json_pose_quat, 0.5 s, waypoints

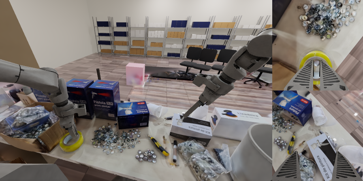R 246 -292 223, 26 22 -94, 64 -77 0, 119. L 204 384 64, 0 1 -100, -93 -38 0, 19. Base. Camera -229 25 635, 86 -1 -51, 0 -100 1
{"right": {"position": [0.246, -0.292, 0.223], "rotation": [0.061, -0.925, -0.337, -0.164], "gripper": 0.119}, "left": {"position": [0.204, 0.384, 0.064], "rotation": [0.002, -0.830, 0.557, 0.002], "gripper": 0.019}, "base": [0.000, 0.000, 0.000]}

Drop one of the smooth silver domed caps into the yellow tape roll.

{"right": {"rotation": [0.060, -0.925, -0.337, -0.164]}, "left": {"position": [0.204, 0.386, 0.064], "gripper": 0.033}, "base": [0.000, 0.000, -0.001]}
